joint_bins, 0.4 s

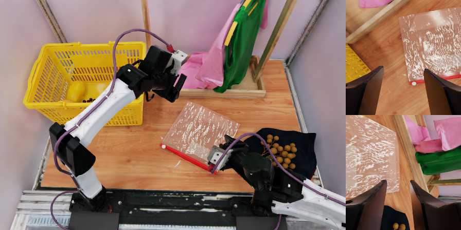R joints 68 23 28 -25 31 -43, 175 -155 211, 77 56 -31, 56 -34 76, 35. L joints -38 99 103 -51 0 0, 350 31 264, 53 -43 -73, -61 -79 2, 63. Camera -167 0 971, 51 3 -86, 3 -100 -1

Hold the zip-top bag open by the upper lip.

162 157 105 167 160 134 102 151 137 152 113 133 134 201
